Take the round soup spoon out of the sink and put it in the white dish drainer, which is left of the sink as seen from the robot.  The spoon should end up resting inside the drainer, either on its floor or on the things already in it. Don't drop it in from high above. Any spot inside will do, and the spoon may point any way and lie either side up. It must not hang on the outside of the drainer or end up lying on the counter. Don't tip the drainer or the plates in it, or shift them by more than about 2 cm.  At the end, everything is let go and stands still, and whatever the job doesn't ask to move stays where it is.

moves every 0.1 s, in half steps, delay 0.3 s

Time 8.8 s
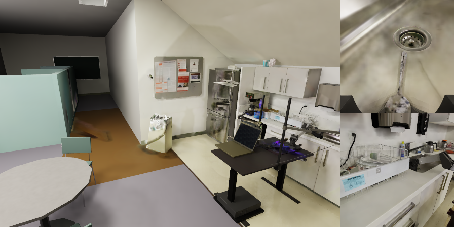C516 R999799887570556454443503418043

R502496501500500500484
R500496502500500500488
R500496502501500498489
R500496500501500498489
R500496500500500500489
R498482499
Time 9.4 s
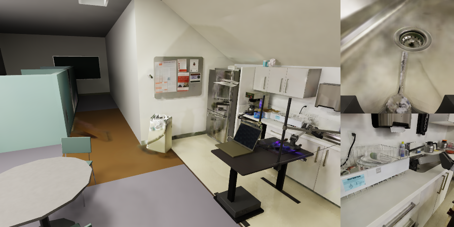C516 R999799887569556454443503418039

R498464499
R501440504
R504416507505500495490
R507388513508500490490
R508360516509500485490
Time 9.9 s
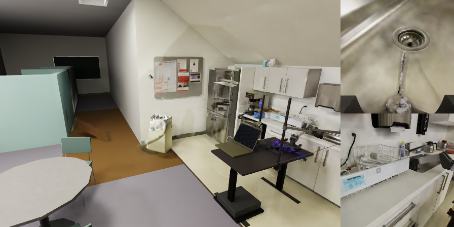C516 R999799886567557453443499418039

R514362521512500481490
R523370525515500476490
R520392524513500478490
R516416521510500483490
R513430519509500485490
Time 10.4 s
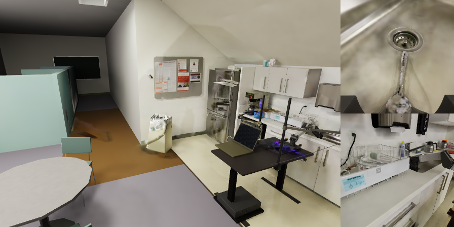C516 R999792884566558452443496418039

R511432520509500485490
R511434518509500485490
R510442516507500488490
R507462511504500493490
R503490503
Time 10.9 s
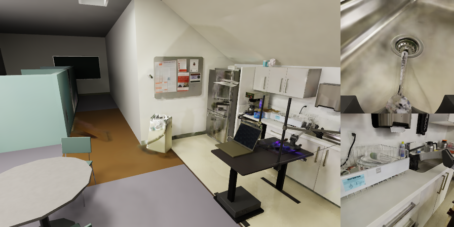C516 R999786886568556453443500418039

R497512497
R495518495
R495518495
R497518497
R497516497
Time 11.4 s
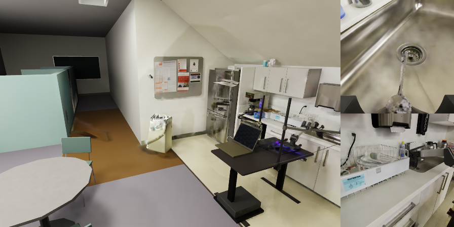C516 R999779888571554455443506418039

R497516497
R500514498
R500514498
R500514498
R483478496499488504490
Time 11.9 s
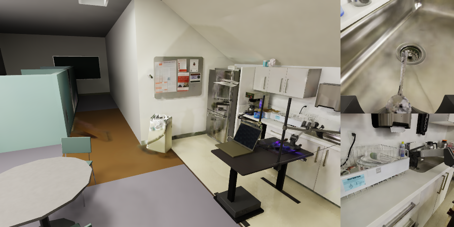C516 R999780888570554455443505418039

R464444497499474511490
R442404498496462516490
R444354508500454510490
R440330517503448505490
R431338521503446505490
R418364527500444506490
R407390531498442507490
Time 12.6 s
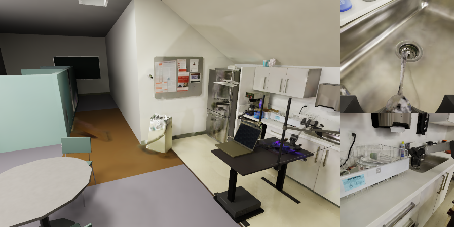C516 R999766886573559466458499409039

R398406536498444507490
R394406539497446505490
R392402537498450500490
R387402536500454500490
R386408539500456498490
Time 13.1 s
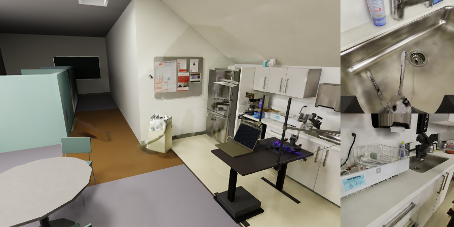C516 R999741890579560490487500401039

R387414543500456498490
R386422547498456499490
R387428551498456500490
R402436555500460498490
R420436559503464495490
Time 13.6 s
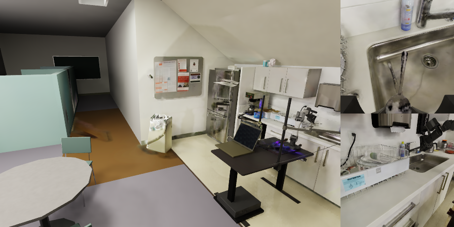C516 R999721899580559511513500401039

R430434557506466492490
R451444535507474494490
R455454542505472495490
R456460554503470495490
R446466573503464497490
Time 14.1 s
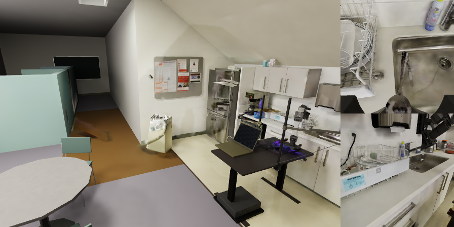C516 R999714910576560527534499406039

R461478559501470498490
R468506564497472503490
R472526571493472506490
R464534587492466508490
R469528567493472506490
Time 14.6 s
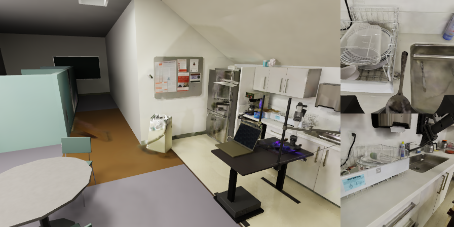C516 R996706919573556540548501412039

R469528567493474506490
R472526569495474505490
R469528576496472507490
R472532561494476508490
R476530551493480506490
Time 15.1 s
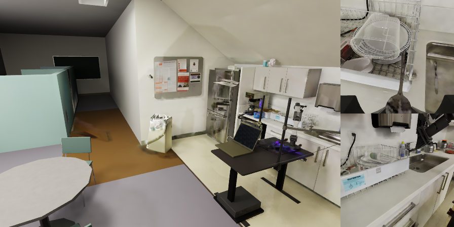C516 R992711933565560547559499420039

R480524544495482505490
R482520542497484503490
R483522537497484503490
R483522533497486503490
R485520531497486503490
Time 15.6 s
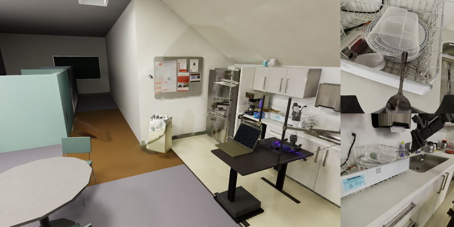C516 R988716942558563552567500426039

R486518528497488503490
R486516526497488503490
R486518526497488503490
R487518524499488502490
R488516519497490503490
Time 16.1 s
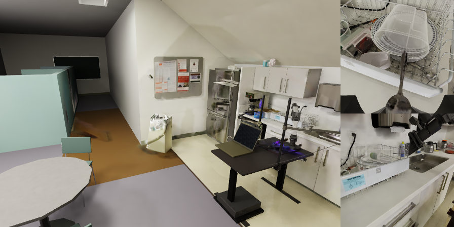C516 R986718946555565553570500428039

R489514515499490502490
R491512515499490502490
R491514513499492502490
R493514512498492500490
R495514512498494500490
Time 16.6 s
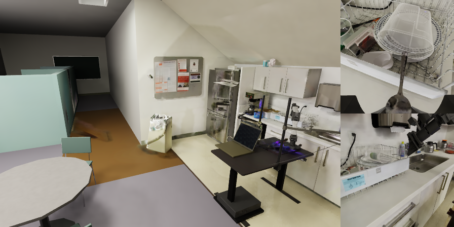C516 R986718947554565554571500429039

R496514509496496501490
R497514505
R500508502
R500496498
R499488496
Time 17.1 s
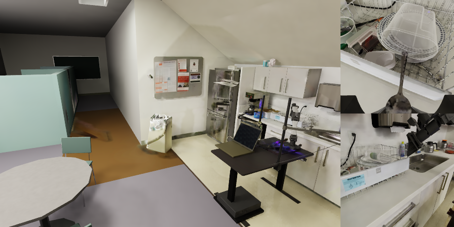C516 R985720949552566555573500432039

R499486496
R499486496
R500488498
R500490498
R500492498
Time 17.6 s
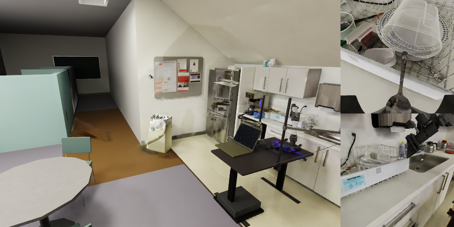C516 R985721949551567554573499432039

R500492498
R500492498
R517504510
R535516524502502501490
R550528535
R559554537497504505490
R568566533497504503490
R571558530501506498490
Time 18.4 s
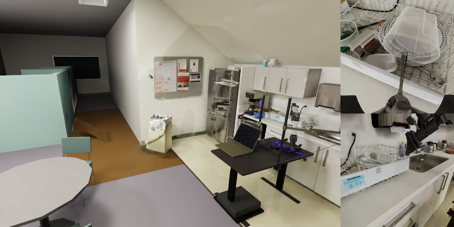C516 R987717953552562558573501432039

R571540530506504492490
R567530529508504490490
R566540525506504490490
R566552525502504493490
R564568519499506496490
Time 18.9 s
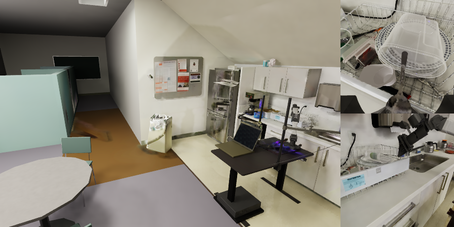C516 R997721960556557560572503431039

R564580519495506497490
R564578519497506497490
R562572516497506497490
R549560506
R546554503498504499490
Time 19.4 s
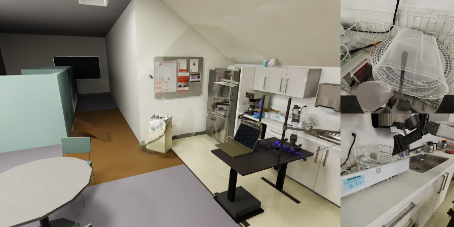C516 R999724967560548564571503430039

R545546505499502496490
R545550505498502499490
R539564499492504502490
R538566503494504501490
R536556503
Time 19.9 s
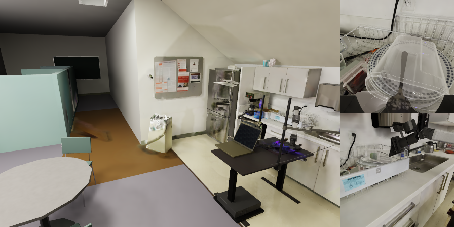C516 R999725970563542565571503429039

R535550501498502499490
R539554501
R536562497494502501490
R532566494491504504490
R525560494491504504490
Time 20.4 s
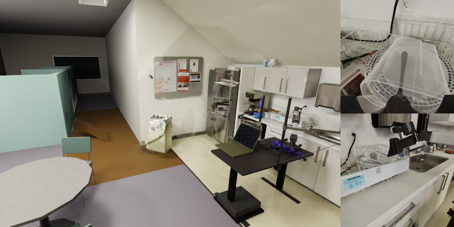C516 R999726972564538566571503430039

R521558493491502504490
R521556493491502504490
R521556493491502504490
R519554493491502506490
R513546495493502504490
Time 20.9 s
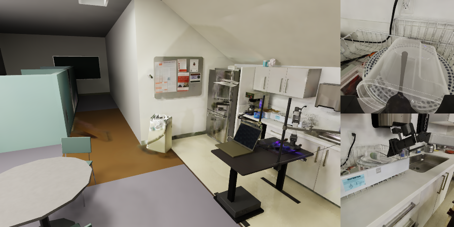C516 R999727972565538566571503429039

R506528499
R498506500
R497490503
R496488501
R496488501
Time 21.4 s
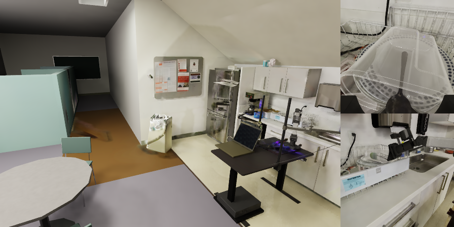C516 R999735971564543563570501428039

R496488501
R498488499
R500488498
R500488498
R500486498
R500486498
R500486498502500500515
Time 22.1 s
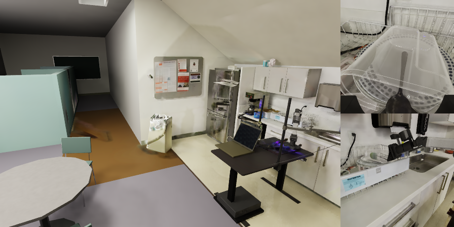C516 R999736971564543563570501428039

R498486499502500500515
R498486499502500500513
R500486498
R500486498
R500486498
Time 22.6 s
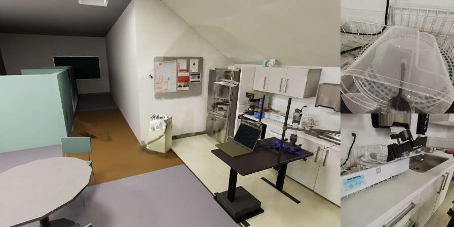C516 R999736971564543563570501428054

R498486500
R488474493
R478460485
R466446471502500500500
R455442468500500502500
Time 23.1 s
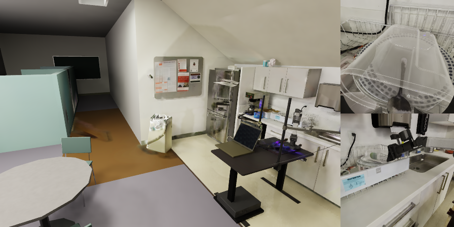C516 R999736971564543563570501428053

R442444467496500507500
R429456464490500511500
R423456465491500513500
R425444463494502510500
R451448477
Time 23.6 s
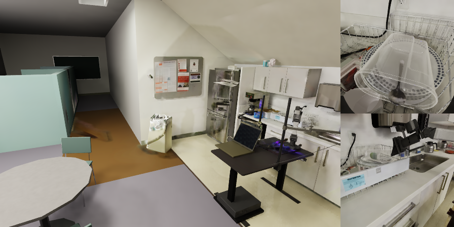C516 R999724962562547562571501429053

R478454493508504498500
R494472500507506496500
R499492502502506500500
R499500504
R500500506
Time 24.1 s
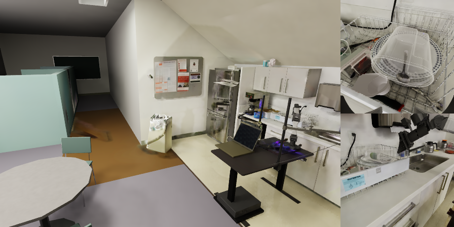C516 R999717957559552562571501430053

R500508508
R500514508
R500514508
R501520506
R503526505
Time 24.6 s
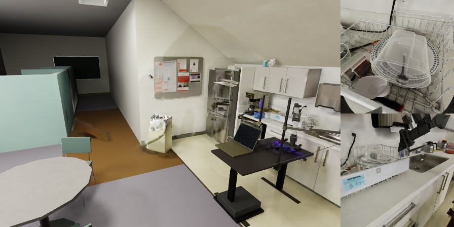C516 R999714957561550561570502429053

R503528503
R503522503
R500512500
R500502500
hold
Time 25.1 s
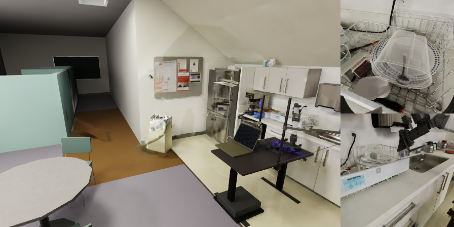C516 R999716958561551561570502428053

hold
hold
hold
hold
hold
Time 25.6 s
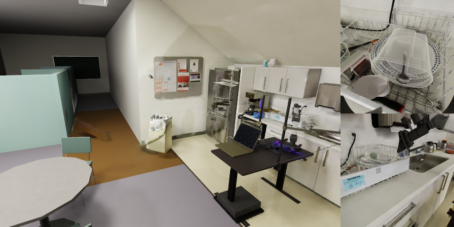C516 R999716958561551560570502428053

hold
hold
hold
hold
hold
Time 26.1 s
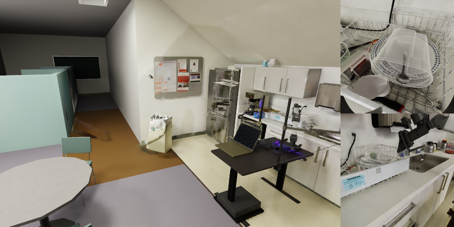C516 R999716958561551560570502428053

hold
hold
hold
hold
hold
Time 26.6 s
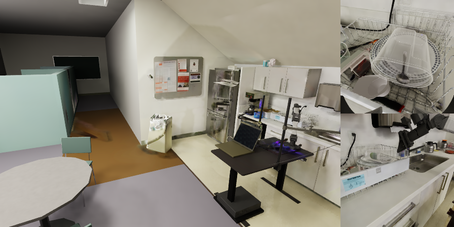C516 R999716958561551560570502428053

done
